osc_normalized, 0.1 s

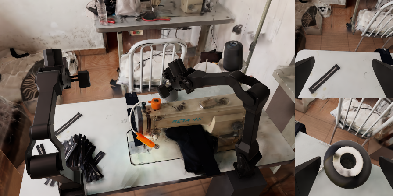R 437 -130 130, 75 9 -66, 33 -91 25, 84. L 354 323 280, 75 -3 -66, -2 -100 2, 86. Camera -409 143 895, 70 -13 -70, -18 -98 0

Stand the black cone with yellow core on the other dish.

[0.006, 0.000, -0.014, 0.005, 0.003, 0.002, -0.03, 0.000, 0.000, 0.000, 0.000, 0.000, 0.000, -0.99]
